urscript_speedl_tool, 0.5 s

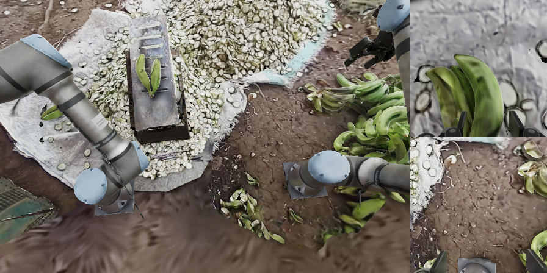R 523 594 522, -26 97 -3, 96 26 8, 87. L -797 959 779, -20 95 25, 72 -4 70, 50. Camera 1032, -1 92 39, 100 1 0

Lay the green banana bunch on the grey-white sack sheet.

speedl(in_tool([0.000, 0.000, 0.000, 0.00, 0.00, 0.00]), a=5) # right
rq_move(0) # right
speedl(in_tool([0.016, -0.022, -0.190, 0.00, 0.00, 0.00]), a=5) # left
rq_move(0) # left
